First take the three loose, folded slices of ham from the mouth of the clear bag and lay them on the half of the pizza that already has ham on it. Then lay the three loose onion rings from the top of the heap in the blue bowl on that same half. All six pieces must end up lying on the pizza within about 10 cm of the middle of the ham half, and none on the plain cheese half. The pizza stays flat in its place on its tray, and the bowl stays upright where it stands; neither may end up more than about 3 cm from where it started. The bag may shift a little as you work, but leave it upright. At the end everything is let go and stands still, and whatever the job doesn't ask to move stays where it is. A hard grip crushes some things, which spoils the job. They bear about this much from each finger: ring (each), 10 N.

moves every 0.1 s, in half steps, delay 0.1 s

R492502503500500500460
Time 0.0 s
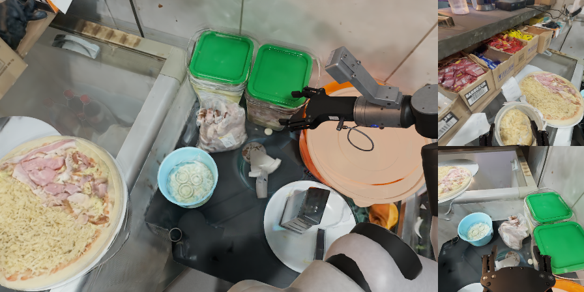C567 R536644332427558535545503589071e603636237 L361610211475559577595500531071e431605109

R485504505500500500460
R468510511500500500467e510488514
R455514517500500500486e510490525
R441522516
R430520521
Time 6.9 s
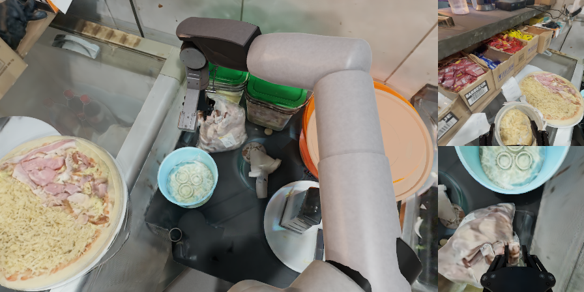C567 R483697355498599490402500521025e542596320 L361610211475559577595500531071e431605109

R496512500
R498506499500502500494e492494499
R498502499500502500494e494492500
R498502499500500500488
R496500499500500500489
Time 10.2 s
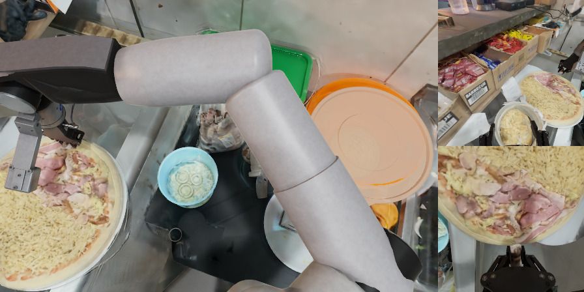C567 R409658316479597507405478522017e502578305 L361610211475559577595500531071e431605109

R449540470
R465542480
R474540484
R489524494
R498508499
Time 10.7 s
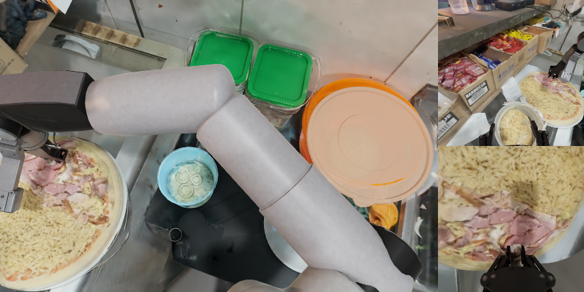C567 R398666310478597508405477521017e492585299 L361610211475559577595500531071e431605109

R499500502500500500515
R499500502500500500515
R499500502500500500510
hold
hold
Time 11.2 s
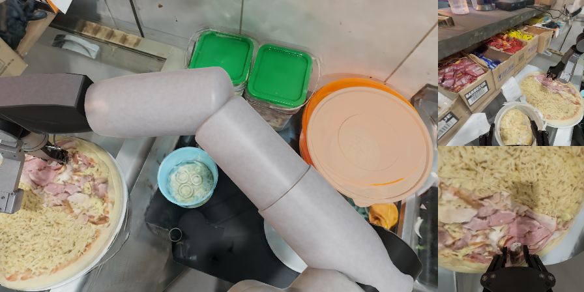C567 R398667310478597508405477521031e492585299 L361610211475559577595500531071e431605109

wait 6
R505478498
R512456496
R533442510498498499500
R554442522497498497500
R582468544496496494494
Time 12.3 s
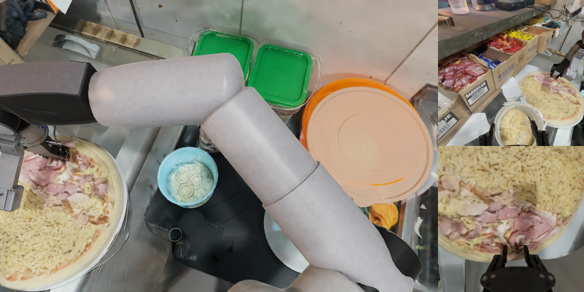C567 R404660311480598507404479520031e496581301 L361610211475559577595500531071e431605109

R602492553494492493494
R615508563493494491500
R617508563493494491500
R617508563493494491500
R617508563493496491500
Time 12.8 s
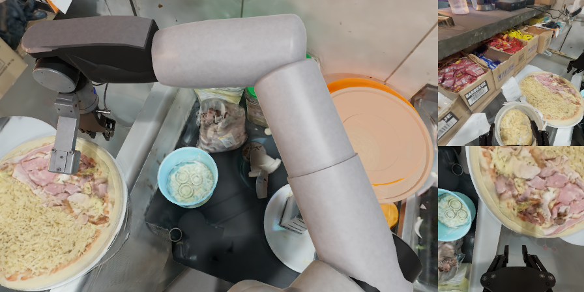C567 R430659324487599499402488514025e516577312 L361610211475559577595500531071e431605109

R615508563493496491500
R613508562493494491500
R614518560493494491500
R612526559493494491500
R599534550494498493500e547502505
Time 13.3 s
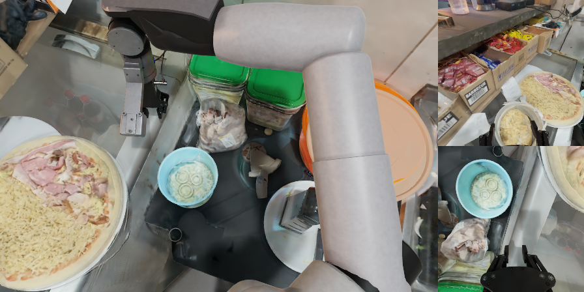C567 R460663339497600492400497507025e534579317 L361610211475559577595500531071e431605109

R586538545495500496500e542502503
R577540540
R571546538
R570554531
R566558529
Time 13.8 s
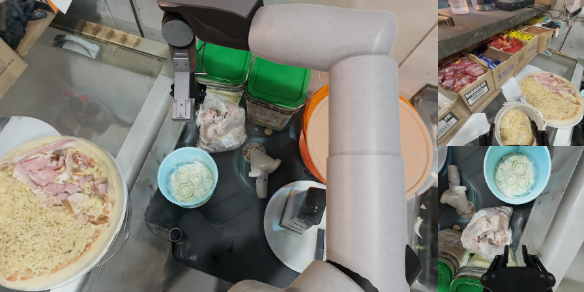C567 R480674350500599490400500505025e545582318 L361610211475559577595500531071e431605109

R552548522
R537536514
R517518506
R507506503
hold
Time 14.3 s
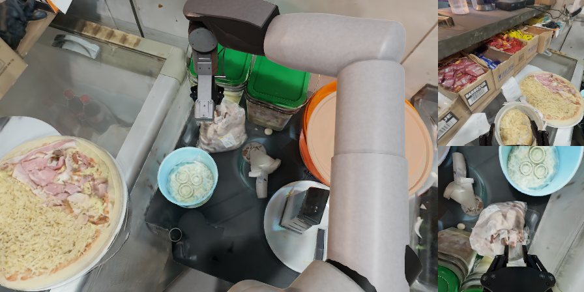C567 R490683354500599489400501506025e549586319 L361610211475559577595500531071e431605109

hold
R500526500
R501550498
R504558495
R504552495e499534504
R503530497e504524501
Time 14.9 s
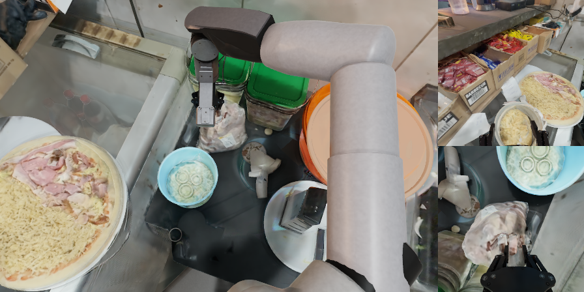C567 R490691355500599490400500506025e548589319 L361610211475559577595500531071e431605109

R500510496
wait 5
R500502500
R500506500
R500506500
R500506500
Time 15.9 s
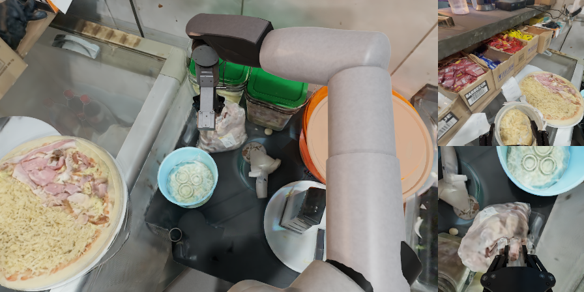C567 R490694354500599489400500506025e548592320 L361610211475559577595500531071e431605109

R498506499
R498506499
R498508499
R500508500
R500500500
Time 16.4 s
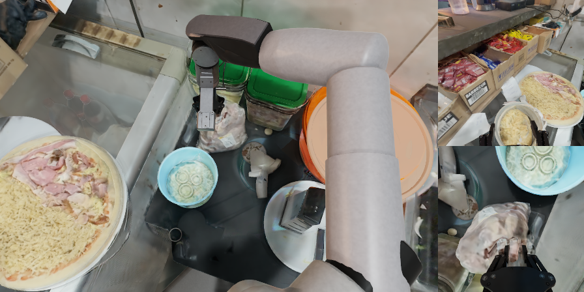C567 R490695354499599489400500506025e547592320 L361610211475559577595500531071e431605109

R500500500
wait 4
R498500499
R496500499
R494502498
R494502498
R494502500
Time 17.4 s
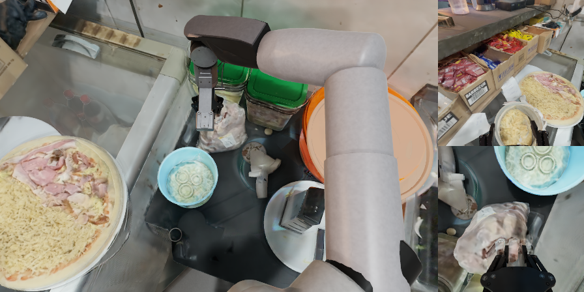C567 R489695354500599489400500506025e546593320 L361610211475559577595500531071e431605109

R494502500
R494504500
R494506498
R494508498
R497506501
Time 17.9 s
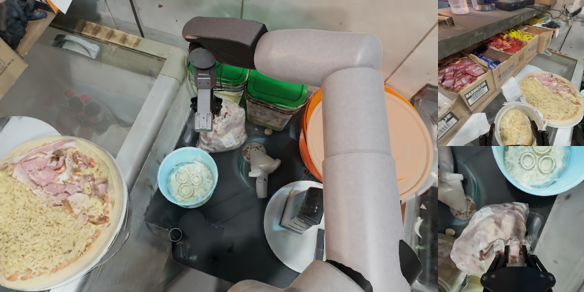C567 R489696354500599489400501506025e545593320 L361610211475559577595500531071e431605109

R497504501
R497504501
R497506501
R498508499
R498506499
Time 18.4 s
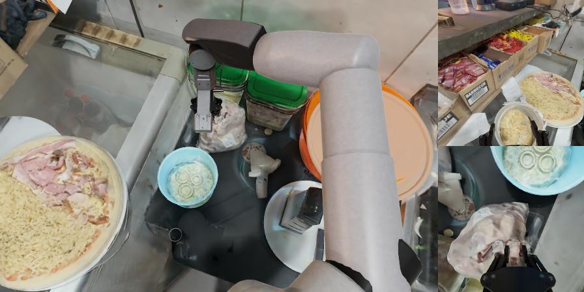C567 R489698354500599489400500506025e545594320 L361610211475559577595500531071e431605109

R498506499
R497506501
R498504499502500501494
R501504498502500501494
R501502498500500500488
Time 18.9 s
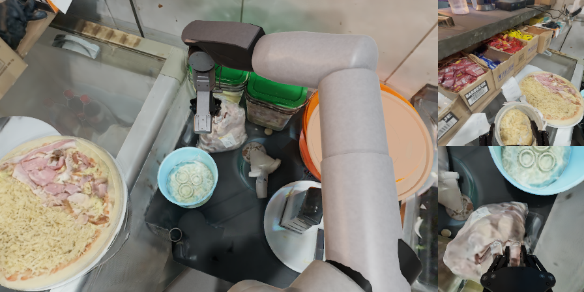C567 R488699354499600490400500506021e544594320 L361610211475559577595500531071e431605109

R503502499498500499489
R503502499500500500493
R502502501500500500494
R500500500500502500494
R500500500500502500504
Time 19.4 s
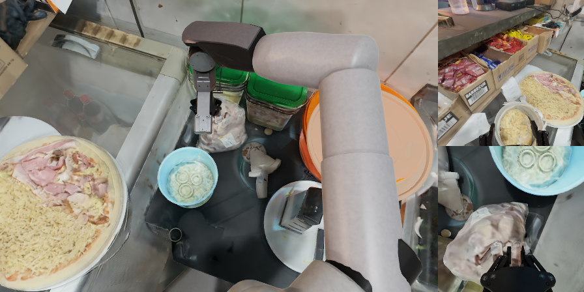C567 R488699354499599490400500506016e545594320 L361610211475559577595500531071e431605109

hold
hold
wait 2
R501478503
R500456504
R498424510
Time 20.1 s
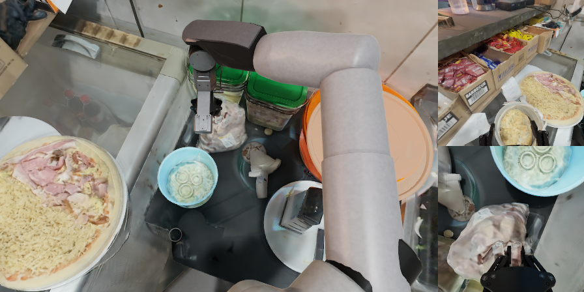C567 R489697354500599489400501507016e546593320 L361610211475559577595500531071e431605109

R496406509
R493386506504500506500
R494374500507498509500
R455392477508500512500
R419416454509500510500
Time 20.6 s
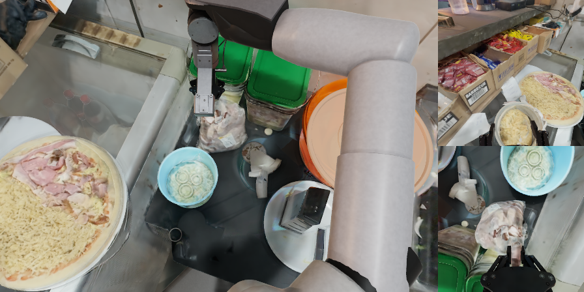C567 R489673354498600492400499507016e552584318 L361610211475559577595500531071e431605109

R396448435506496507500
R387468432506498507500
R386478429506498507500
R386480429506496507500
R386482429506496507500e419472489
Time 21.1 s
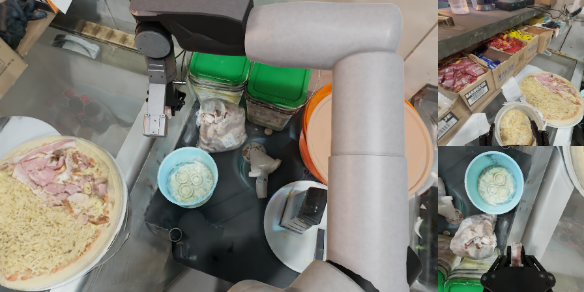C567 R463663338492600498401493508016e542578317 L361610211475559577595500531071e431605109

R387484425504498506500e412474484
R389482430507498505500
R387482432507498505500
R386484427506498507500
R386484427506498507500
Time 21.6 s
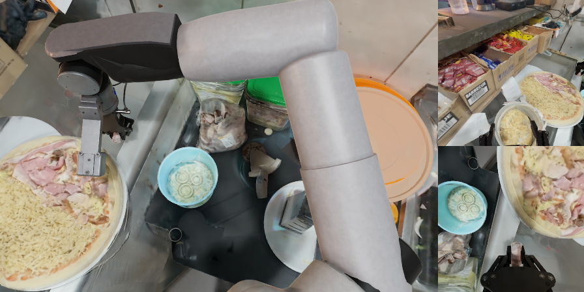C567 R435659320488599502401488507016e521574313 L361610211475559577595500531071e431605109

R404498436504498506500
R420512446
R440530460
R451538466
R464540476
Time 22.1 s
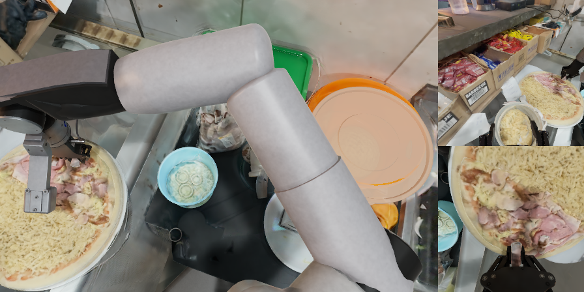C567 R415662307485599505401485506016e503576305 L361610211475559577595500531071e431605109

R473538481
R486522491
R497506497
R497498501502500501516
R497498501502500501516
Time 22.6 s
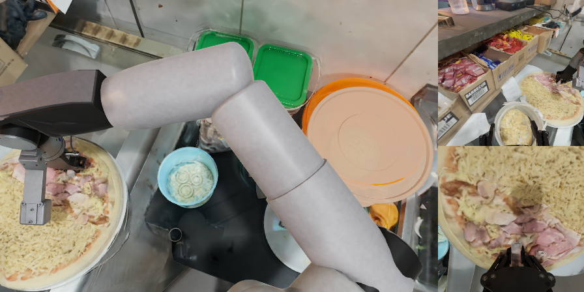C567 R410668304485599505401485506018e498581303 L361610211475559577595500531071e431605109

R497498501502500501511
hold
hold
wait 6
R504478500
R507458498
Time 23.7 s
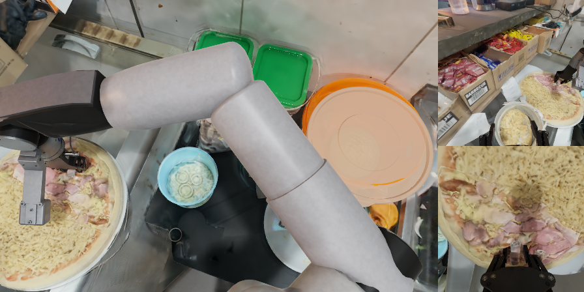C567 R410667304485599506401485506030e498580303 L361610211475559577595500531071e431605109

R524444509
R544442519500500500500
R575464539501500496540
R594488551501500496540
R610504559502502494527
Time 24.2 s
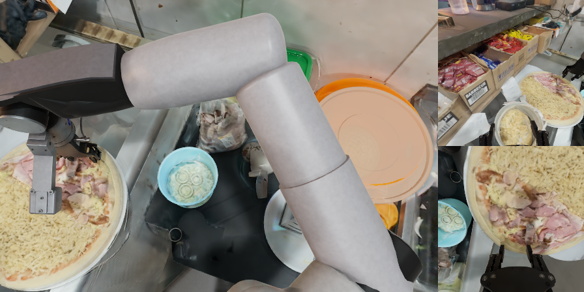C567 R423658309488599507401488505053e509573307 L361610211475559577595500531071e431605109

R612504559502502494508
R611504557502500494500e591478519
R608504558504500495500e589482514
R610502561504502495500
R609504556502502494500
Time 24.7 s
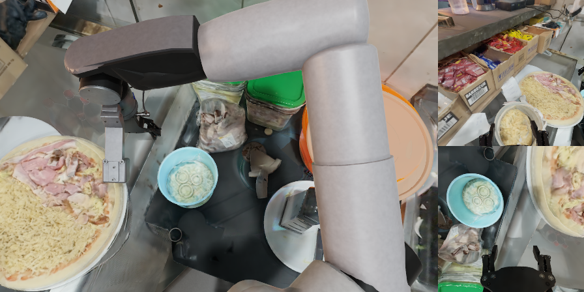C567 R452660324495599510400494505070e532569313 L361610211475559577595500531071e431605109

R611504557502502494500
R609504556502502494500
R609506556502502494500
R610506554502500494500e595540497
R608512554502502494500e594550495
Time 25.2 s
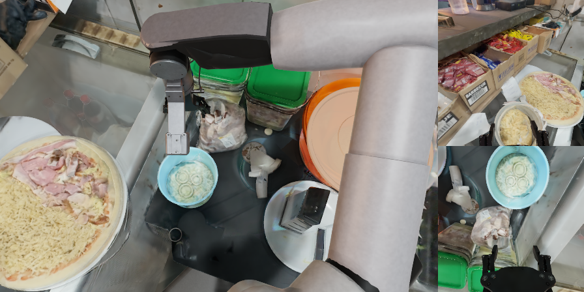C567 R482662340502599514400501505070e554571314 L361610211475559577595500531071e431605109

R603520550501502498500
R587540541501502498500
R573554534501502498500
R553568524
R540576517e521548501
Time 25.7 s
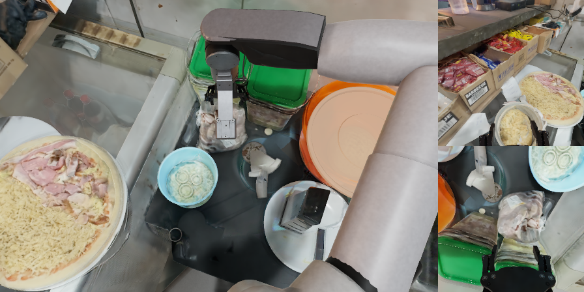C567 R504670352505598517400505505070e571581312 L361610211475559577595500531071e431605109

R527564508e512544502
R515554499
R504528500
R501508498
hold
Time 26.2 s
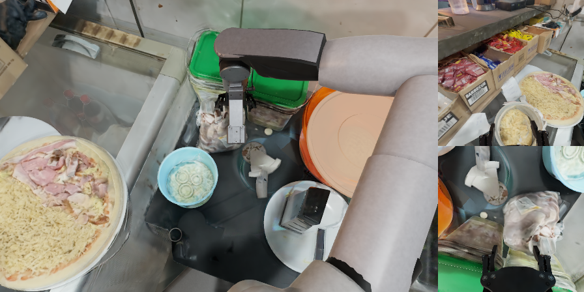C567 R509682353506599516400505505070e573588313 L361610211475559577595500531071e431605109

hold
R497518501
R499538502
R504544500
R505542498
R505536498e499524504
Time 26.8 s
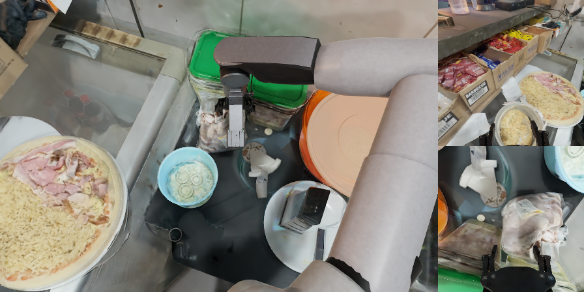C567 R509689354505599516400504505070e572589313 L361610211475559577595500531071e431605109

R507530498e502526501
R505518498
R503506499
hold
hold
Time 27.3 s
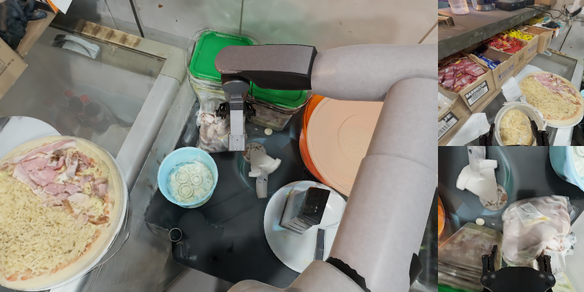C567 R510694353506599516400505505070e571592314 L361610211475559577595500531071e431605109

hold
R499504502
R499506502
R500506500
R500506500
R500506500
R499506502
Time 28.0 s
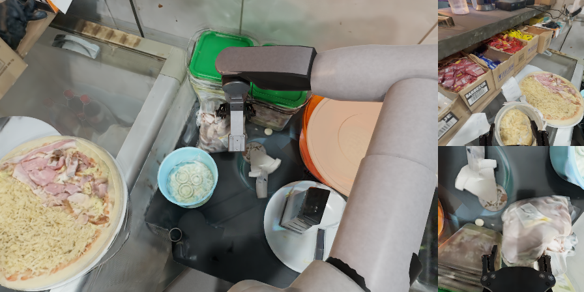C567 R510695353506599516400505505070e571592314 L361610211475559577595500531071e431605109

R497508501
R498506499
R500506500
R500508500
R500508500
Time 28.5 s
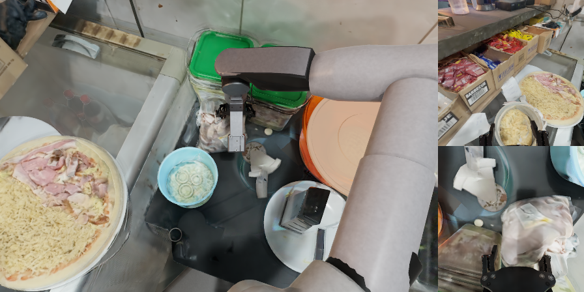C567 R510696354506599516400505506070e571593314 L361610211475559577595500531071e431605109

R498506499
R498504499
hold
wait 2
R494502498
R490500498
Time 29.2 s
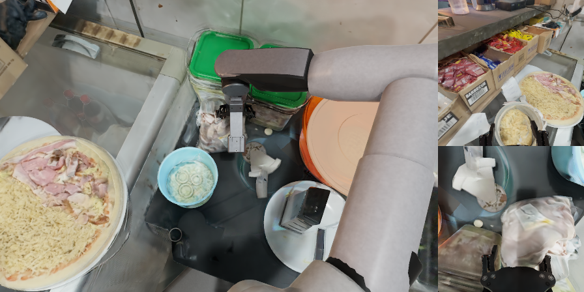C567 R510697354506599516400505505070e570593314 L361610211475559577595500531071e431605109

R488500498
R487500500
R492500499
R496498500
R503500499
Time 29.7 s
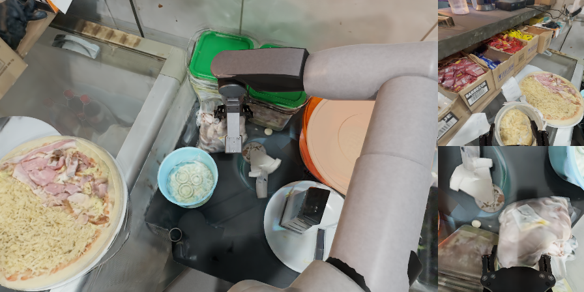C567 R509697354506599516400505505070e568593315 L361610211475559577595500531071e431605109

R507502498
R509502499
R509502499
R509506499
R507508498
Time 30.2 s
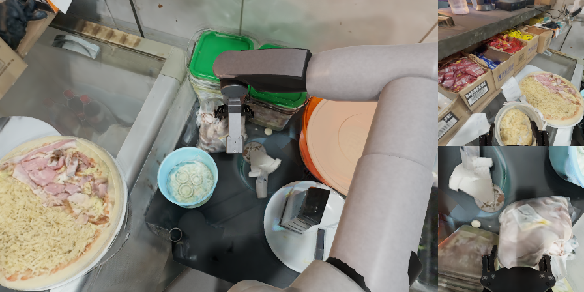C567 R509697354505599516400504505070e569593315 L361610211475559577595500531071e431605109

R503508497
R499506497e495510502
R494506498e492510503
R491506496
R495504496
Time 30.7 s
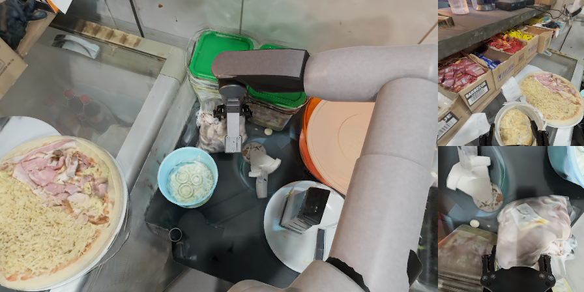C567 R508698354505599516400504506070e569594315 L361610211475559577595500531071e431605109

R498502495
R501480496
R506458496
R502440501
R497434503
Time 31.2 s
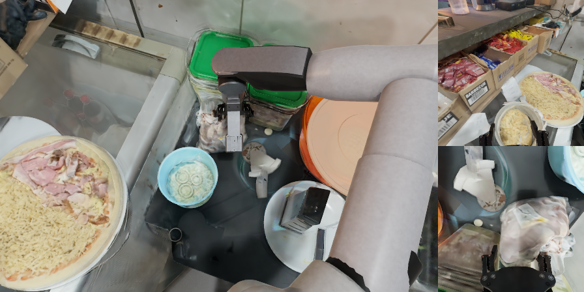C567 R509694353507599515400506505070e569593315 L361610211475559577595500531071e431605109

R478444507493498497494
R462454511486496492494
R444474519480492486488
R435490520472490483488
R444500517476490484488e363490519
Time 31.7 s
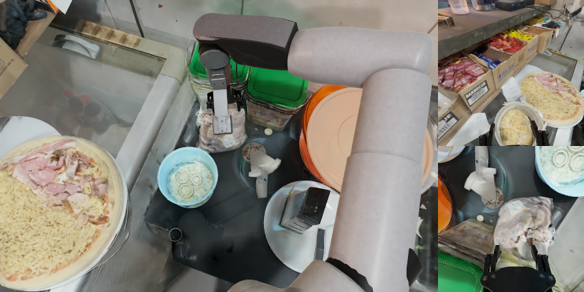C567 R501683354513599501401513500059e559589317 L361610211475559577595500531071e431605109

R457502518482492487488e382496507
R482500514493496489488
R495502509501500496488
R504502501501500498488
R504500501500500500488
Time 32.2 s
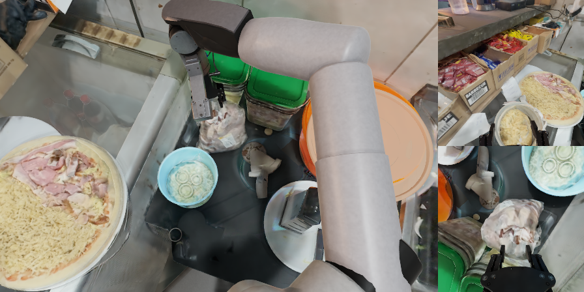C567 R494684356521597491402520494038e539589320 L361610211475559577595500531071e431605109

R504498501500500500490
R502498501500500500495
hold
hold
hold
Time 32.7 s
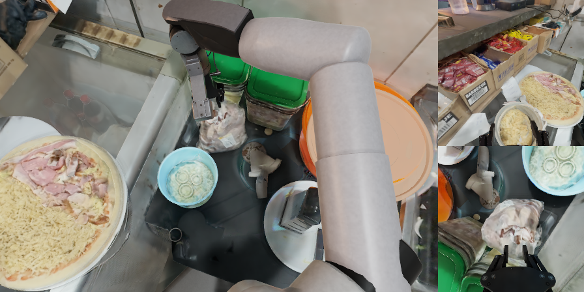C567 R494684356521597491402520494027e539589320 L361610211475559577595500531071e431605109

R501524498500504500500
R500548494500508500500
R502558490499510497500
R500554489498508499500
R500532494
R503512499
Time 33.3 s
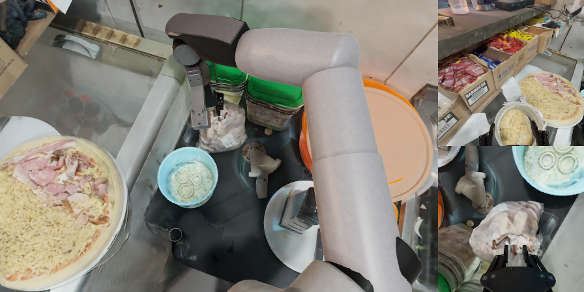C567 R494694355520597489402520500027e537593320 L361610211475559577595500531071e431605109

hold
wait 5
R498502499
R498504499
R500506500
R500506500
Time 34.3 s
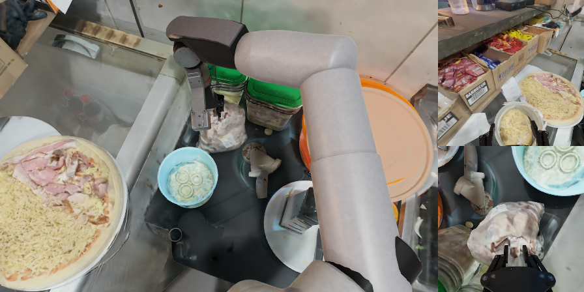C567 R494695355520597489402520500027e536594320 L361610211475559577595500531071e431605109

R501508498
R500506500
R500506500e490496498
R500506500e490496498
R503504503
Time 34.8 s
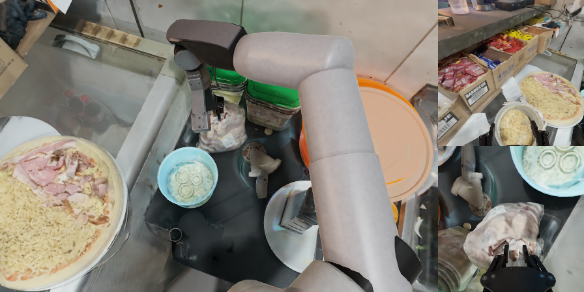C567 R494697354520597489402520500027e536594320 L361610211475559577595500531071e431605109

hold
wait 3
R498502499
R498504499
R498504499
R500504500
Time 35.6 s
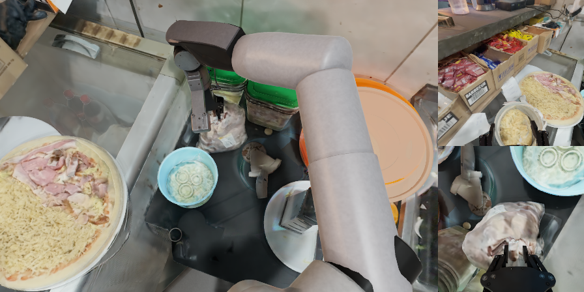C567 R493698355520597489402520500027e535594320 L361610211475559577595500531071e431605109

R500504500500500500494
R501504498500500500494
R501502498500500500488
R499502497500500500488
R498502499500502500491
